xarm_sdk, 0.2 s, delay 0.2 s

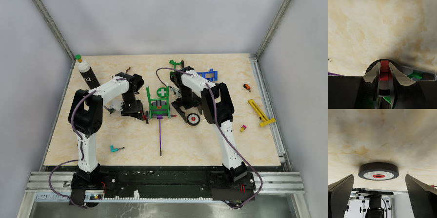R 321 -156 21, -24 -14 -96, 50 -87 0, 87. L 305 109 39, -24 -2 -97, 97 6 -24, 14. Camera -158 -46 946, 49 4 -87, 1 -100 -4
right.set_servo_cartesian([321.2, -155.8, 21.1, 179.7, 16.3, 29.6])
right.set_gripper_position(845)
left.set_servo_cartesian([304.9, 108.9, 38.9, -165.9, 0.4, 93.7])
left.set_gripper_position(134)

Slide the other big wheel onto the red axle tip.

right.set_servo_cartesian([319.3, -156.7, 12.2, 180.2, 15.0, 30.2])
right.set_gripper_position(847)
left.set_servo_cartesian([304.7, 108.8, 38.8, -165.9, 0.4, 93.8])
left.set_gripper_position(0)
